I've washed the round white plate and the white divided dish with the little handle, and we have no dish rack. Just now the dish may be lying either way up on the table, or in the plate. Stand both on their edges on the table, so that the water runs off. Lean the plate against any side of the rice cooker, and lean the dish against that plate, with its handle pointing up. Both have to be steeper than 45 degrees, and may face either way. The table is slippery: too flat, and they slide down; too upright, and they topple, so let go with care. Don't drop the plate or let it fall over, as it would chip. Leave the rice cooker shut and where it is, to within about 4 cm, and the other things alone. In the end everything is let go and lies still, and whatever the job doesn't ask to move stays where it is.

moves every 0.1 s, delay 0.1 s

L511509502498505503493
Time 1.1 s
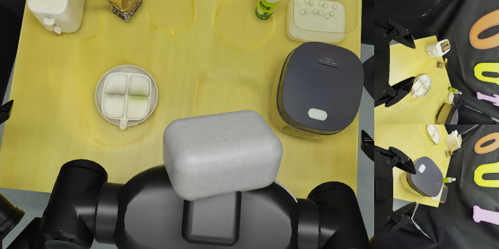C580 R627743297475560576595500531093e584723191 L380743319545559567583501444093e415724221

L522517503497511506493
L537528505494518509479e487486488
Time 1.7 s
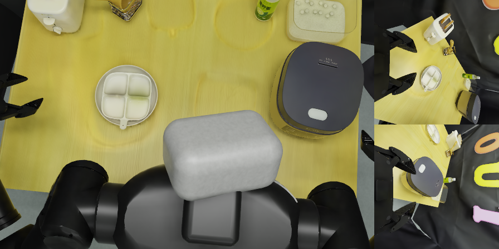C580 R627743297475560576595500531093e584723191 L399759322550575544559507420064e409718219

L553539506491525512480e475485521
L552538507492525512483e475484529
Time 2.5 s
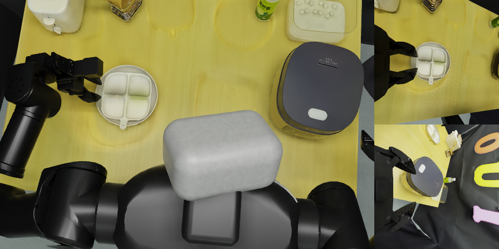C580 R627743297475560576595500531093e584723191 L437789328532595495496496400037e399714247

L507504501
hold
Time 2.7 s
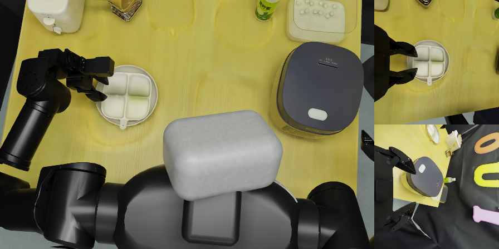C580 R627743297475560576595500531093e584723191 L439790328531595493494495400037e399714250

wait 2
L501507499
L502514499
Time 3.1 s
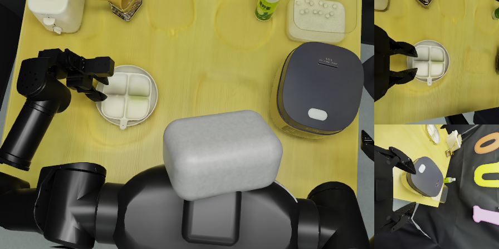C580 R627743297475560576595500531093e584723191 L439791328531595493494495400037e400715250

L504523499
L506527499500500501500
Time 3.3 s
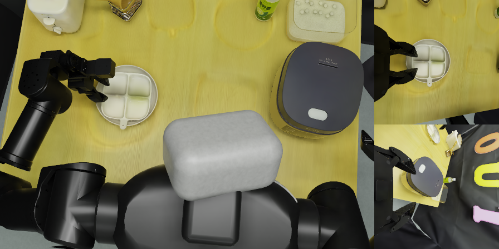C580 R627743297475560576595500531093e584723191 L440794328531595493494495400037e400715250

L506527498
L507523498
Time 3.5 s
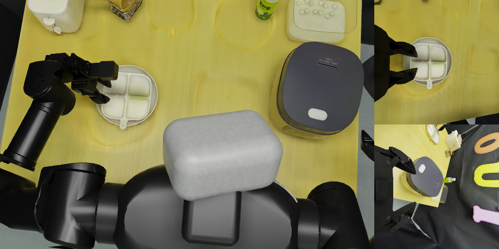C580 R627743297475560576595500531093e584723191 L441801328530595493494495400037e402717250

L505518499
L505514499
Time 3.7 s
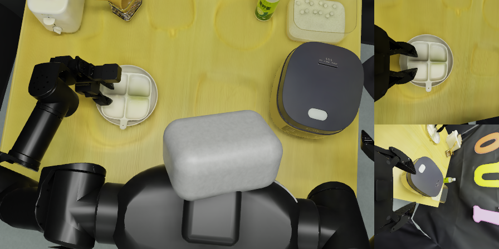C580 R627743297475560576595500531093e584723191 L441804328530595493494495400037e403718251

L504510499
L503508500
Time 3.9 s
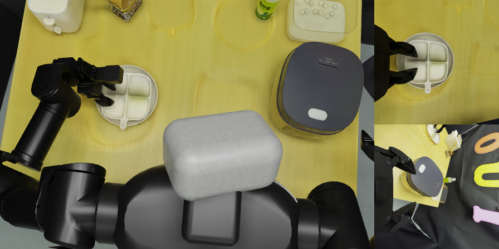C580 R627743297475560576595500531093e584723191 L442807327530595493494495400037e405719251

L502504500501501500464
L501502500501500500464
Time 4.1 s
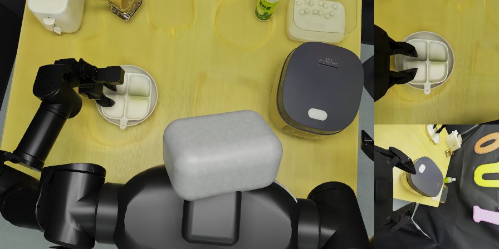C580 R627743297475560576595500531093e584723191 L443808328530595494494495400028e405720251

L501501500500500500473
L500500500500500500492
